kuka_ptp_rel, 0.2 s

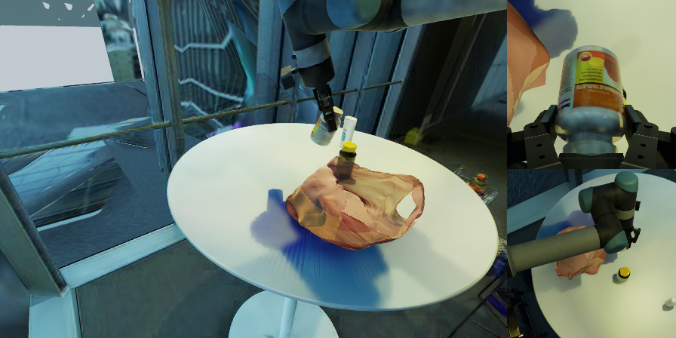R joints -188 -58 68 -91 -113 -52, 674 -54 191, -19 -37 -91, 73 -67 12, 52. Camera 307 477 393, 68 -53 -50, -61 -80 2

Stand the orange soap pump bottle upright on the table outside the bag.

PTP_REL {A1 0.99, A2 8.48, A3 -8.62, A4 1.65, A5 -5.58, A6 -7.05}
GRIP(11.7)
